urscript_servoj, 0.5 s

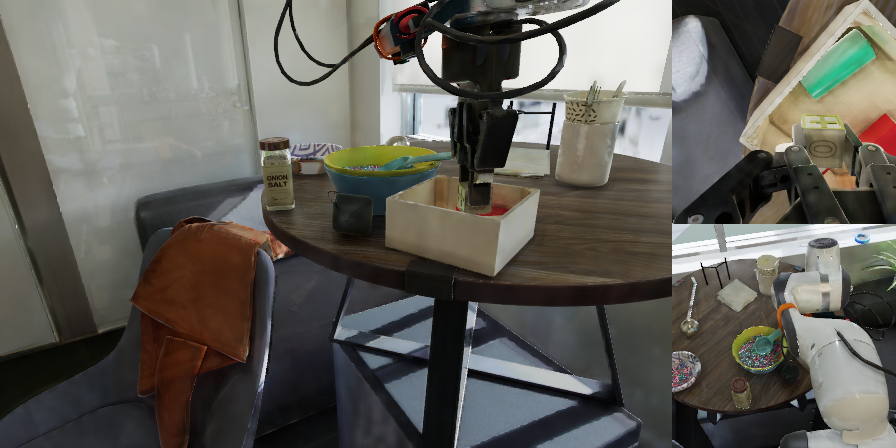R joints -41 26 0 -77 -5 103 15, 511 -467 74, -7 -6 -100, 80 60 -9, 30. Camera 76 -607 215, 74 57 -37, 59 -80 -5
servoj([-0.7095, 0.4500, -0.0011, -1.3477, -0.0810, 1.8012, 0.2560])
rq_move(168)

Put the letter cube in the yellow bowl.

servoj([-0.7092, 0.4816, 0.0016, -1.2187, -0.0819, 1.6780, 0.2436])
rq_move(254)
